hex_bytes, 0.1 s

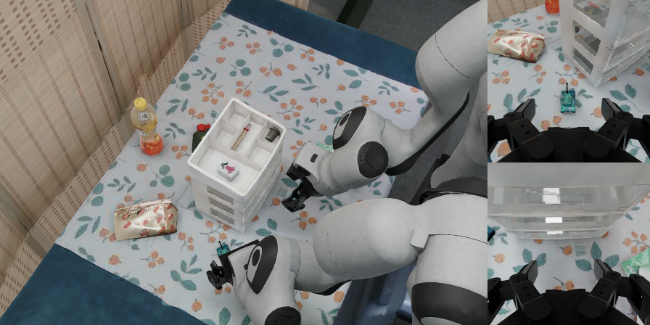R 121 1199 613, -39 89 25, 50 -3 87, 74. L -31 1222 447, -30 71 64, 91 0 42, 85. Camera 1327, 0 87 50, 100 0 0

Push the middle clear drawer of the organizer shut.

7FA7FE7FF80080080000580080080080080080000A
